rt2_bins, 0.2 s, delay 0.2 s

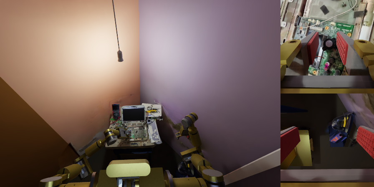R 411 -438 134, 0 -1 -100, 2 -100 1, 83. L 518 56 44, 36 -42 -83, -93 -27 -26, 29. Camera -82 -40 1237, 70 -2 -71, -4 -100 -1

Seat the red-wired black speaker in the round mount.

0 128 128 128 128 128 128 0 128 127 124 129 126 128 164
